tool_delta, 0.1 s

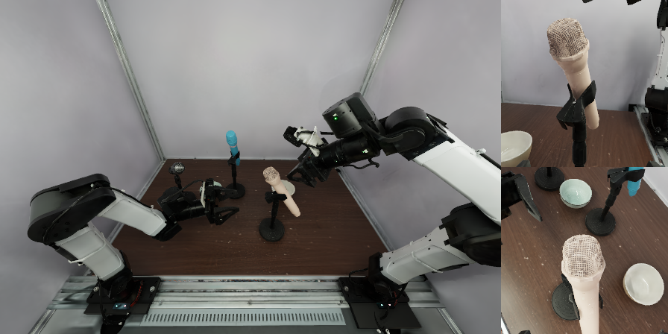R 137 294 377, -53 70 48, 53 -17 83, 78. L -47 441 378, 98 -16 14, 14 -1 -99, 73. Camera 670, 1 62 79, 100 -2 0

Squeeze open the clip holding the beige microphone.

done
